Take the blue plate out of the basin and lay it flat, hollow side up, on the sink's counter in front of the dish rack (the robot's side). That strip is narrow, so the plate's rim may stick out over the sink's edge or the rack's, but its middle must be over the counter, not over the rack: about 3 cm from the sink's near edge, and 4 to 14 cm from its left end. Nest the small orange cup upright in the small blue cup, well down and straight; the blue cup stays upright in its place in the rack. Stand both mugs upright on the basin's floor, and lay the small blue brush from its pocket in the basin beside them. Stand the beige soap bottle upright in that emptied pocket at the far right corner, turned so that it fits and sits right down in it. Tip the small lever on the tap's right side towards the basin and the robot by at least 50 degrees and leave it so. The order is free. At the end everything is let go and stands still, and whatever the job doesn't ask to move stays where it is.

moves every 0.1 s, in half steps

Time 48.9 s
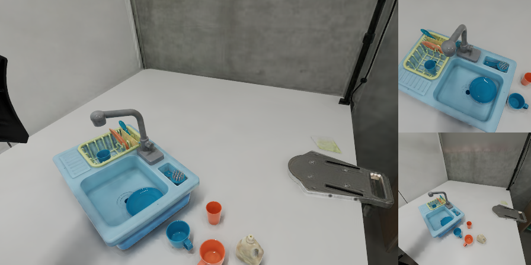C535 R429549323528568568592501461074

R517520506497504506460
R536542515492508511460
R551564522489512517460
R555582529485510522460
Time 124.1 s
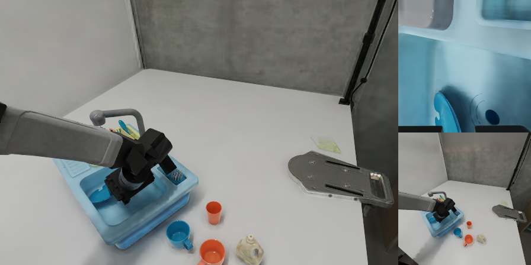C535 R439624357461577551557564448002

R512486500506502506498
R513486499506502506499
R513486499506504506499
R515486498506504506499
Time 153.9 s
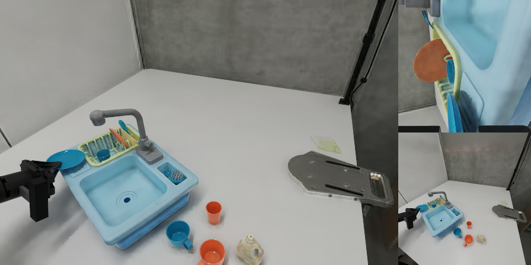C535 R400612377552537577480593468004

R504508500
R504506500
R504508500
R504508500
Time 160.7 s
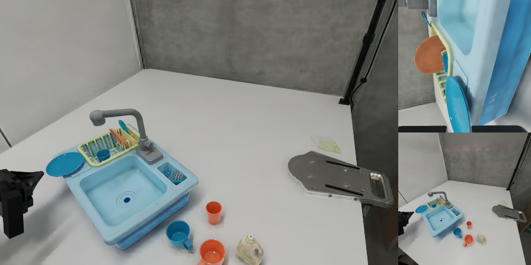C535 R393610367551538577479593468000

R496524505
R496522505
R497518504
R500504504
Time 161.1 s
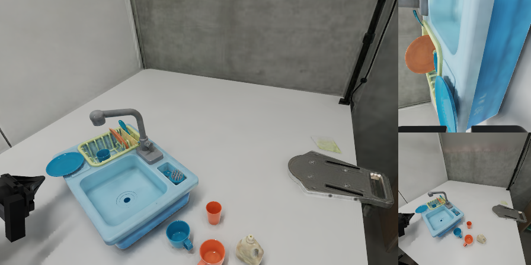C535 R392614366551539576480592466000

R501492506
R501490506
R504496503
hold
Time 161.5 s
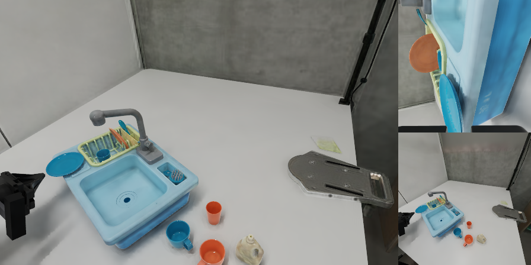C535 R392612367551538577479593469000

R503502498
R503504496
R501504497
R501504497
R501504497
R501504497
R501504497
R501504497
R501504497
hold
R501504497
R501504497
R501504497
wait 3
R503506501
R505510502
R507508505
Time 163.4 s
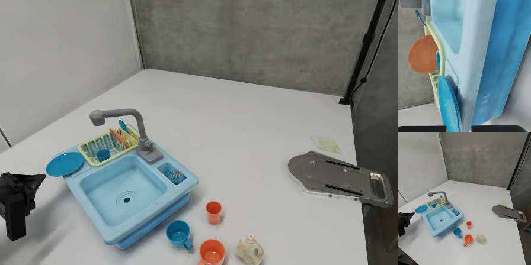C535 R392614367552538577480592468000

R505504509
R506496515
R509494520
R509492525
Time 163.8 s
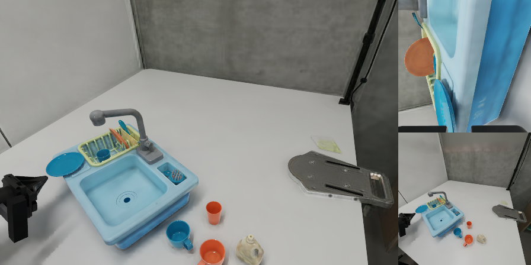C535 R394615367553538576479592468000

R507490526
R502492520
R497494515
R495498512
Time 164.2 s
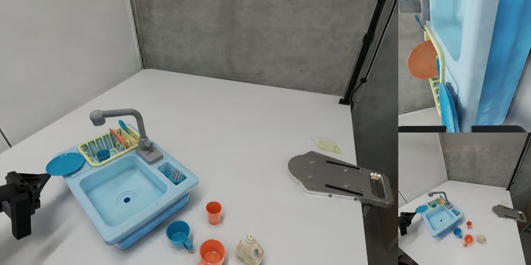C535 R395614369553538576479593469000

R495498512
R495498512
R493496513
R495496512
R497498506
hold
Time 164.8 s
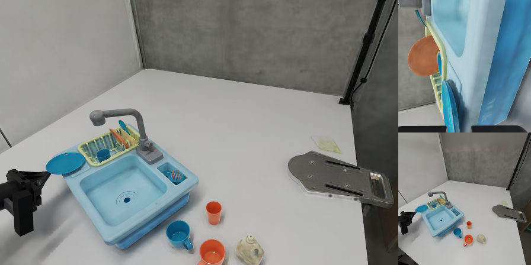C535 R394614370552537577479593469000

hold
hold
hold
R502506499
R502510499
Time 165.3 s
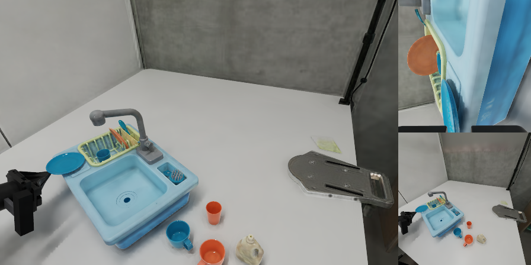C535 R394614370551538577480593468000

R498512497
R492508493
R486500492
R483496486
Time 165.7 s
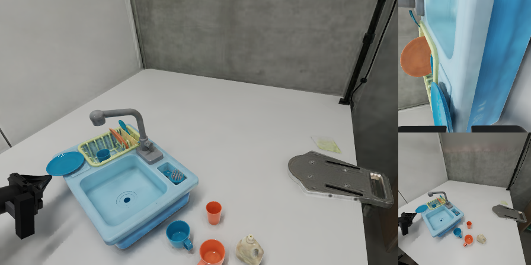C535 R394616369551539576480592466000

R488496486
R486494483
R487492477
R492492477
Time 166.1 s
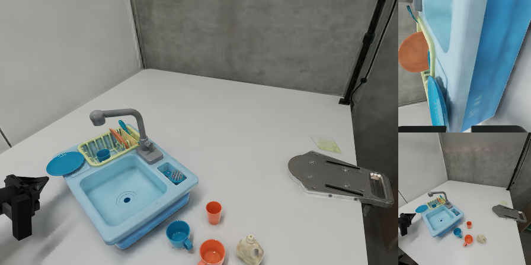C535 R392617368550540577481592465000

R493482479507504501500
R494472481507506501500
R497470483510506501500
R499466489510506501500
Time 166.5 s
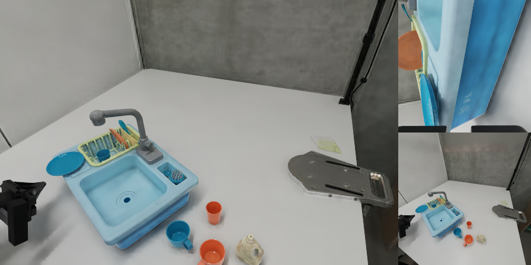C535 R391619365550542576482591462000

R502464495513508502500
R502460499513508502500
R502460499513508502500
R499460498513506502500
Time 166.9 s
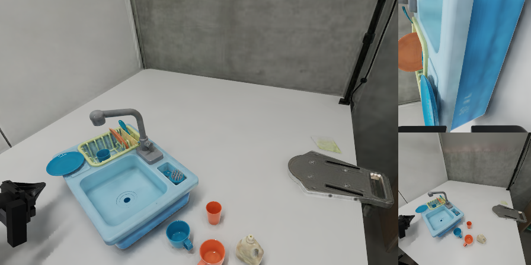C535 R391618365551541576482591463000

R500464500513506502500
R501472502510504501500
R502482503508502502500
R503492501
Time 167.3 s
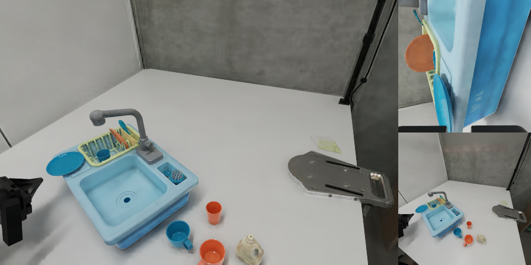C535 R391615365552538577480593468000

hold
hold
hold
hold
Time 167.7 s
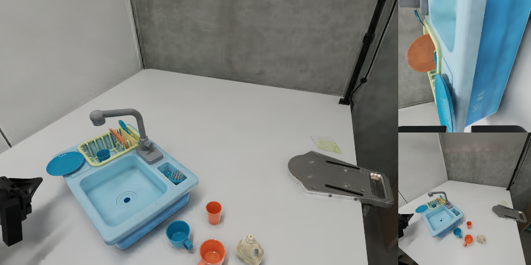C535 R391614365552537577480593469000

hold
R502500503
R506498506497500499500
R505496509
R507494512
R510496515
R511498517
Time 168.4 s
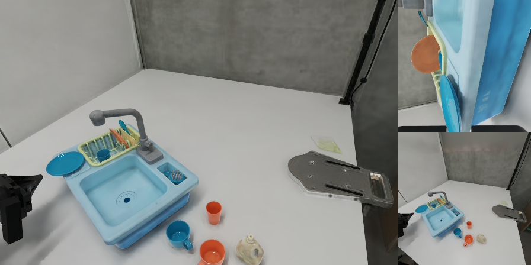C535 R392612366552536577479593470000

R508502514
R502504515
R498506513495496498500
R497508511495496498500
